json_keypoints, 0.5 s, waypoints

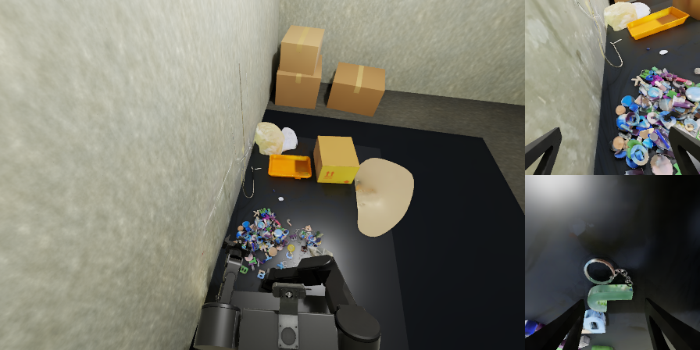R 285 52 27, 4 17 -98, -96 27 1, 57. L 434 222 281, 92 0 -40, -13 -95 -29, 99. Camera -53 69 1472, 62 3 -79, 5 -100 0
{"right": {"points": [280.8, 32.1, 145.0, 322.3, 41.9, 26.4, 248.2, 62.8, 27.3]}, "left": {"points": [324.0, 221.9, 328.7, 426.4, 165.0, 263.8, 441.6, 278.2, 297.8]}}

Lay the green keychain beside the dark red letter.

{"right": {"points": [285.2, 30.5, 141.1, 327.4, 39.6, 22.5, 251.9, 61.1, 23.2]}}
